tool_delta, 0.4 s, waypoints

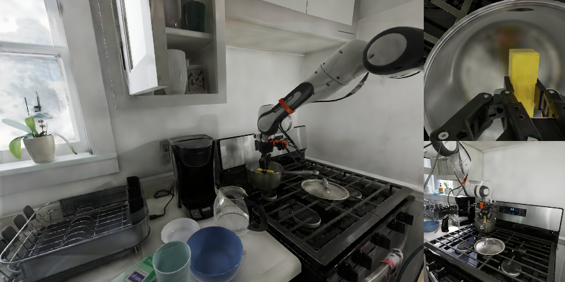R 268 375 841, 0 100 -2, -54 -2 -84, 27. Camera 481, -1 23 97, 100 4 0

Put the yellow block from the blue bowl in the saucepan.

R491495547502499500473
